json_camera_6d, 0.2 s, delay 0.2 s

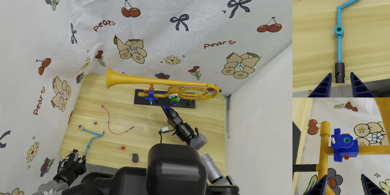R 95 47 1214, -65 -69 31, 1 -42 -91, 49. L -371 359 1212, 18 -27 95, 96 25 -11, 29. Camera 1292, 1 -41 -91
{"right": {"position": [0.095, 0.047, 1.214], "rotation": [-0.756, 0.592, -0.279, 0.011, -0.415, -0.910], "gripper": 0.049}, "left": {"position": [-0.371, 0.359, 1.212], "rotation": [0.209, -0.929, -0.306, 0.961, 0.253, -0.111], "gripper": 0.029}}

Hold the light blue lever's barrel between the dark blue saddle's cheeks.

{"right": {"position": [0.095, 0.048, 1.214], "rotation": [-0.756, 0.592, -0.279, 0.011, -0.415, -0.910], "gripper": 0.048}, "left": {"position": [-0.370, 0.357, 1.224], "rotation": [0.207, -0.930, -0.303, 0.962, 0.251, -0.112], "gripper": 0.030}}
